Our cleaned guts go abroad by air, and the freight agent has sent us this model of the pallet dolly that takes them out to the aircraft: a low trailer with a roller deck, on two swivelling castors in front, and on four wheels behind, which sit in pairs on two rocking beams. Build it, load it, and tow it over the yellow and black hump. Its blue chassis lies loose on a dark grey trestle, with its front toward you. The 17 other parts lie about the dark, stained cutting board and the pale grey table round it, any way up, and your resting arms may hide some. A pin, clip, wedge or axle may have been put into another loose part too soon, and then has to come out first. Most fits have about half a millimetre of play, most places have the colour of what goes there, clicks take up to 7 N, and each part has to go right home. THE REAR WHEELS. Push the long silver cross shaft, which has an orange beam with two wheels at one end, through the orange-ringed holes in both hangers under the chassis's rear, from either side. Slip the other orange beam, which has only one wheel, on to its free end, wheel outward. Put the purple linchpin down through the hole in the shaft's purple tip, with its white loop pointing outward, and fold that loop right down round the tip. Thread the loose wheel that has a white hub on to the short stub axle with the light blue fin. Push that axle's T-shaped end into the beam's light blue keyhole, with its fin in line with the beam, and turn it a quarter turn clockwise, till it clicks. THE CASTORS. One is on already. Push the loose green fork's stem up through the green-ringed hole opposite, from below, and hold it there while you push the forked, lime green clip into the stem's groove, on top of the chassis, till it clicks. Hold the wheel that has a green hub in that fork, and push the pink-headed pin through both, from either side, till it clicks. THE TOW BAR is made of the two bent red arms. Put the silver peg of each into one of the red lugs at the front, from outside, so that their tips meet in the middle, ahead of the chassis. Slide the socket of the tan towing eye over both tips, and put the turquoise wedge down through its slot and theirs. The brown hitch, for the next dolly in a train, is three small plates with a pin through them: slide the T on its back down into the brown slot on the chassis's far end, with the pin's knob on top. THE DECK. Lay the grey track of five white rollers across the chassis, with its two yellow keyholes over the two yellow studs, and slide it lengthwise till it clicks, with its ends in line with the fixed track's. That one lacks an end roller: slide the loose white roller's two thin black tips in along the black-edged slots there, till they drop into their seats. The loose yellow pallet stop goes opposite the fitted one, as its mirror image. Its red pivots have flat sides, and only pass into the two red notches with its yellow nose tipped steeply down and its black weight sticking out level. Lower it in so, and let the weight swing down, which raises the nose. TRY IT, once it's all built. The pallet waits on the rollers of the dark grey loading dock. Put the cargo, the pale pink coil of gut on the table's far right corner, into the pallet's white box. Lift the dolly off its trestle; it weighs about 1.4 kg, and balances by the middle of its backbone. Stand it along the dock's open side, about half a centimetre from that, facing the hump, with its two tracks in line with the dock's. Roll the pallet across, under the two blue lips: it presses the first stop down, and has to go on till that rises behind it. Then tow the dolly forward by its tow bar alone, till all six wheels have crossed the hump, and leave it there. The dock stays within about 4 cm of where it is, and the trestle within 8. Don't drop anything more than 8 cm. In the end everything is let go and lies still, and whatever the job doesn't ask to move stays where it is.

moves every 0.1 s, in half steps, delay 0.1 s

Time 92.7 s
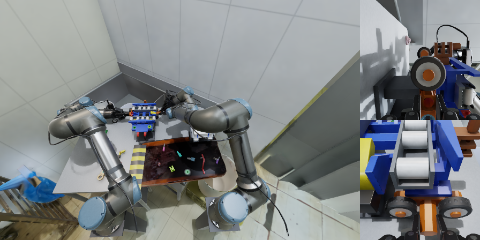C551 R462714441427568495493500600023 L403714438600501504501400500022

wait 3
L506498501
L510498500
L516500500
L520500502
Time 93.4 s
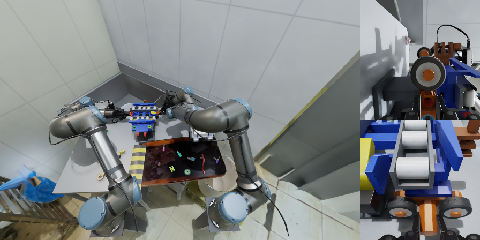C551 R462714441427568495493500600023 L405714438600501504501400499022

L522500502
L524498501
L521500501
L521500501
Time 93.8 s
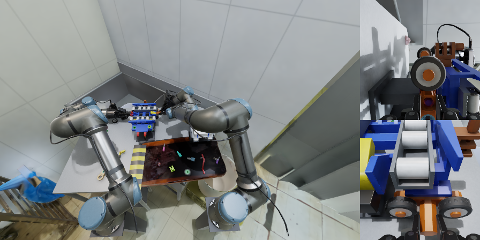C551 R462714441427568495493500600023 L409714438600501504501400499022

L517500502
L516500500
L511500501
L508500501
